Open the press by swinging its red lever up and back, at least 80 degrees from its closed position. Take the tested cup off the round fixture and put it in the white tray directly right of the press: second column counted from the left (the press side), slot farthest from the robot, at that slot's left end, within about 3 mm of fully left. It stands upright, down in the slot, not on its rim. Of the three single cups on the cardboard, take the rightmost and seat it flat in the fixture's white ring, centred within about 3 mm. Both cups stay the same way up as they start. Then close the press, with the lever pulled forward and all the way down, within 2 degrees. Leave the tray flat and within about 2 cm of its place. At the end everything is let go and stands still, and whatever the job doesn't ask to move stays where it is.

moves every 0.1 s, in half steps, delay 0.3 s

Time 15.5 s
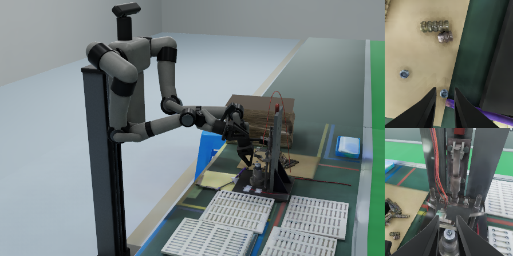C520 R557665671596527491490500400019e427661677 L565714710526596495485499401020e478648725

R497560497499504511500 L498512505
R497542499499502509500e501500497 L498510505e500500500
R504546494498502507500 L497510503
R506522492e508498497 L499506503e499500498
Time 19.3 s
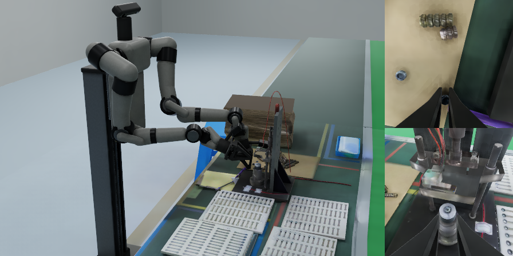C520 R560686670592537489489499401019e431660677 L564718711525597495486499401008e477649725

L512500523
L509504514
L508506512
L510502511501500497514
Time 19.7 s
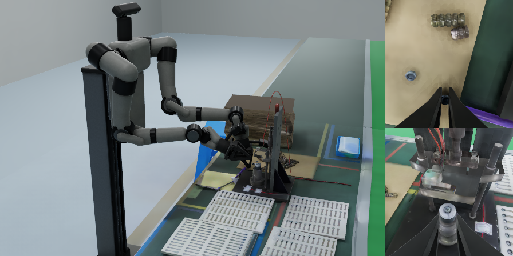C520 R560686670592537489489499401019e431660677 L565718714525597495485499401008e478649726

L510502509501500496513
L508502512501500496510
L506502517
L505502515
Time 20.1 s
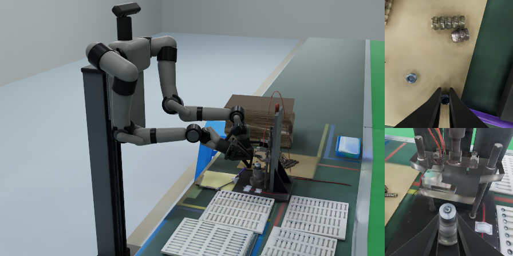C520 R560686670592537489489499401019e431660677 L565718713525597494485498401018e479648726

L505502515
L505490515
L505478515
L505470513501504489500
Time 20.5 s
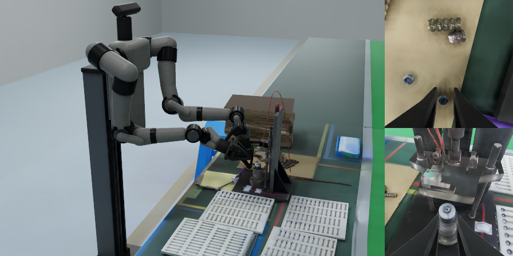C520 R560686670592537489488499401019e431660677 L565718713525597494485498401018e478649726

L506464504498510482500
L495474510494520470500
L487482517491526463500
L484492520489524455500
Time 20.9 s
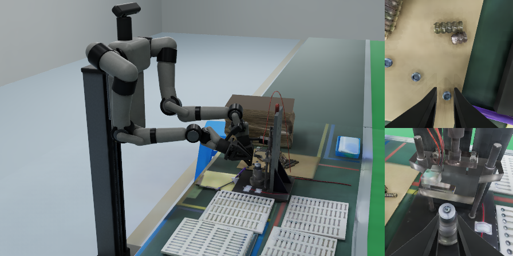C520 R560686670592537489488499401019e431660677 L566712713532595493481499402018e473652731

L486494515485518450500
L486496507483512449500
L484500503481508451500
L487500506484506459500
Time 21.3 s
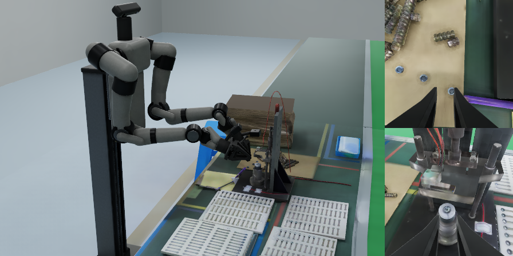C520 R560686670592537489488499401019e431660677 L564709716557579478466499406018e457660741

Re499500503 L493498511493502479500e469502519
L497496503494502481500
L509492501492502477500
L504508505494502481500
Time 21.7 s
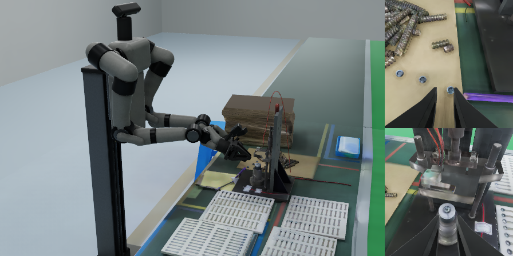C520 R560686670592537489488499401019e431660677 L560711716574559468461499408018e442662746

L500520506497500492500
L507512502
L511498501
L514488504
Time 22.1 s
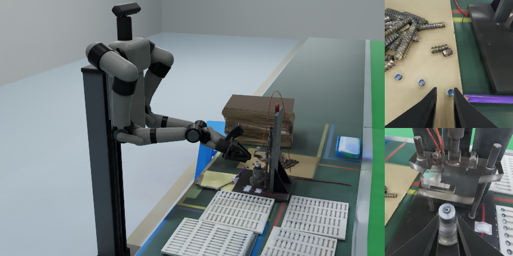C520 R560686670592537489488499401019e431660677 L561713716579550465460499408018e440662747

L514482504
L511484502
L510484503
L510484503
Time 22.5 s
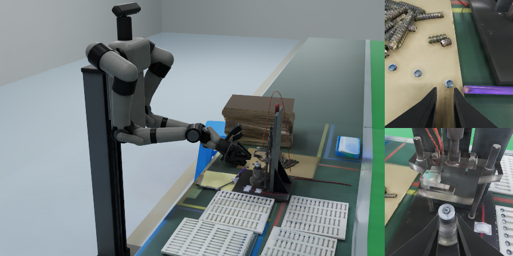C520 R560686670592537489488499401019e431660677 L561715716579550465460499408018e440662747

L508490504
L507490502
L504494501
L502496499
hold
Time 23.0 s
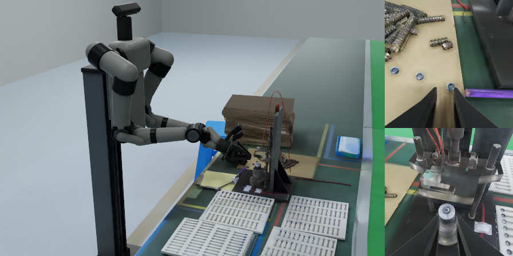C520 R560686670592537489488499401019e431660677 L561714716580549465460499408018e441662747

hold
R509504501
R519506500
R530512500 L503498497500506500500
R539508497 L504498494500510500500
R535510498 L506498492500516500500
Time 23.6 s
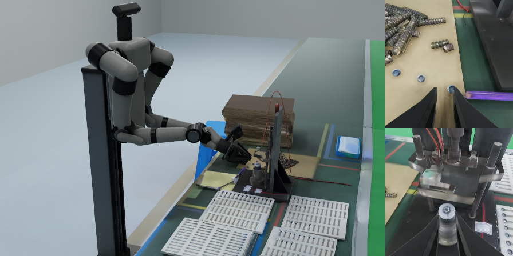C520 R561688670592538489488499401019e433660678 L562713716580549465460499408018e441662747

R529512499 L505502490501518502500
R519514500 L506502492503516501500
R510514499 L504506492503516501500
R504510501 L502512495501510502500
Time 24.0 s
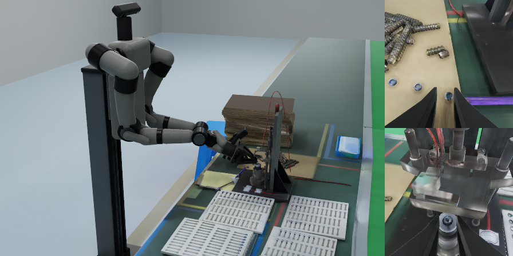C520 R568691669592538489488499401019e438659678 L564711714577548458452499412018e443662749

R500514500 L502516499
R498512501 L497512499
R498510501 L497508499
R498510501 L497506499
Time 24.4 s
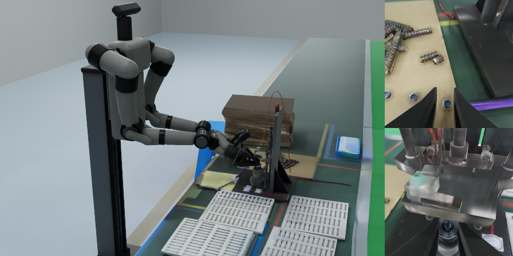C520 R569692669593536489488499401019e440658678 L565712713575548453447500415018e445662751

R498510501 L497504499
R498510501 L498506501
R498510501 L496506501
R496508501 L497504499
R496508501
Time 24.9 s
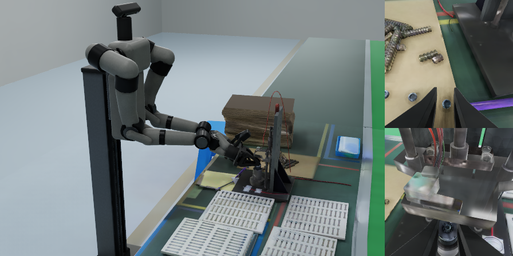C520 R569692669593536489488499401019e441658678 L565712713574548453447500415018e446662751

R496508501
R496508501
R498508501
R498508501
R496506501
R496504501
R496504501
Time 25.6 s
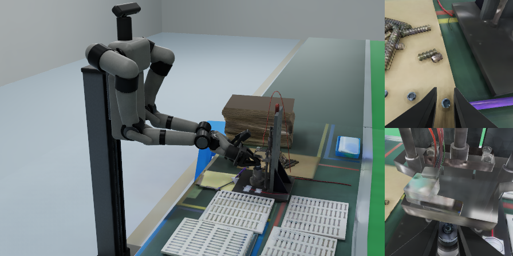C520 R570692669593536489488499401019e441658678 L565713713574548453447500415018e446662751

R496504501
R498504501
R498504501
R498504501
R498504501
R498504501
R498504501
R498504501
R498504501 L500506500
R498504501 L498512501
R498504501 L501514502
L505512502
R498504501 L505510502
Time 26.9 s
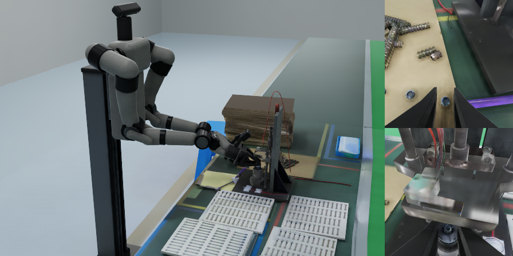C520 R570692669593536489488499401019e441658678 L564715713573549453446499416018e446662751

R498504501 L504510501
R498504501 L501508502
L499508504
R498504501 L501502504
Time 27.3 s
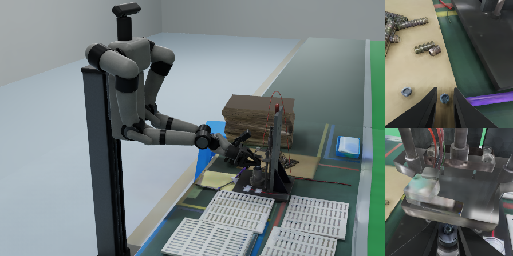C520 R570692669593536489488499401019e441658678 L565716712574548452446500416018e447662751

R498504501 L501502504
R498504501 L499502504
R498504501 L501502504
R498504501
R498504501
R498504501
R498504501
R498504501
R498504501
R498504501
R498502501
hold
R498502501501500502480 L498502501500500500481
R498502501500500500480 L498500501500500500481
R497502492500504500493 L497502499501502502493
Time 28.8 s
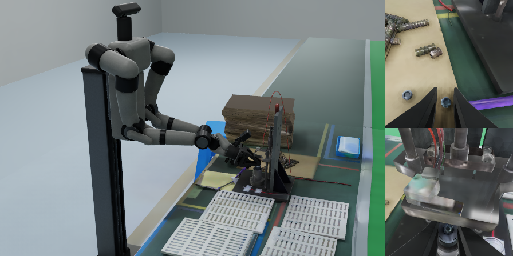C520 R570692669593536489488499401019e441658678 L565716712574547452446500416018e448662751

R497500492500502500493 L497502499501502502493
R497500492500502500493 L497500499500502500493
R497500492
R497500492
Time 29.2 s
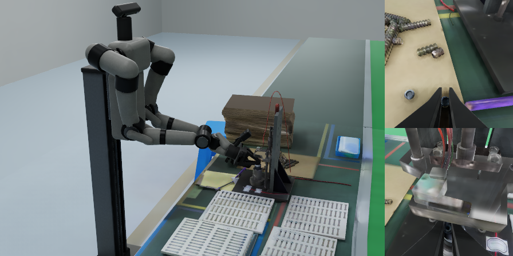C520 R570692670593536490489500401008e441658678 L566716713574547453446500416008e448662751

R498500494
R498500494
R499500496
R499500496
R499500496
R499500496
R499500496
R499500496
R499500496
R499500496
R499500496
R490494497
R484488497
R490488501e488502489 Le499500498
R477486508 L500488500
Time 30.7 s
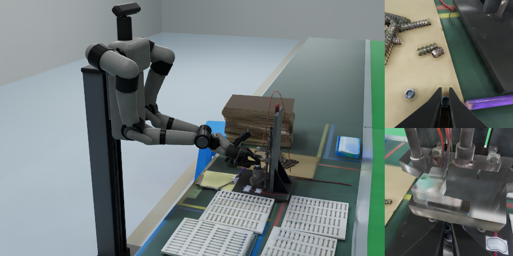C520 R569692670593536489488500401008e440658678 L565716713574547452446500416008e448662751

R458486508 L498474501
R459490486500500500493 L497450491
R476486468501502497493 L500424481499500496493
R492470427500506494493e487504504 L492414446494502489493
